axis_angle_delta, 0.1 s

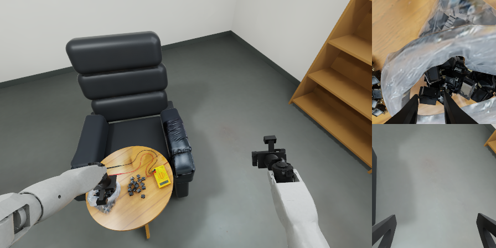R 589 -299 284, 78 -11 -62, 0 -99 17, 89. L 503 453 59, 0 -1 -100, -11 99 0, 28. Base. Camera 160 60 1022, 63 0 -78, 0 -100 0

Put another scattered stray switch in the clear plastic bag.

left position: -0.4 0.0 0.9; rotation: 0.67 0.07 -0.74 0.4; gripper: 2.7
base: 0.0 0.0 0.0
